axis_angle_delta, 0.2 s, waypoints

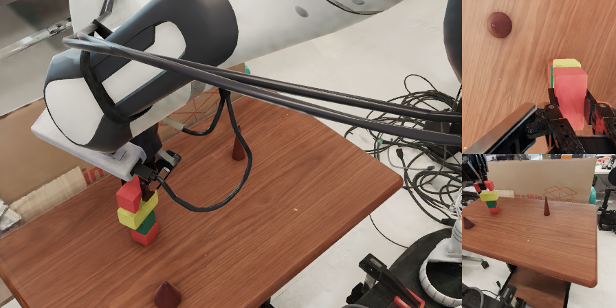R 607 122 119, 1 2 -100, 93 37 2, 29. Camera 116 355 730, 54 -44 -72, -63 -77 0

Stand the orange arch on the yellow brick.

position: 0.6 0.3 -0.3; rotation: -0.86 0.29 0.43 1.5; gripper: 0.0
